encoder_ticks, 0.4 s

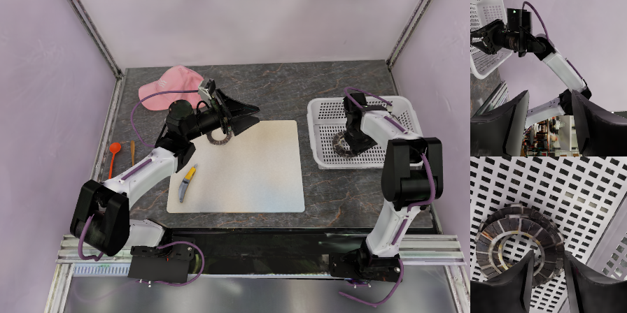R joints 7 112 77 -45 29 67, 386 -302 36, 22 -44 -87, -88 -47 1, 33. L joints -21 77 45 34 38 -87, 314 45 307, 52 -86 3, -7 -1 100, 48. Camera -133 5 945, 44 10 -89, 11 -99 -6
2125,3325,2922,1539,2375,2812,33,1813,2928,2560,2437,2486,1061,48

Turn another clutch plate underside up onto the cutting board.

2125,3326,2915,1547,2375,2810,34,1813,2928,2560,2437,2486,1061,48
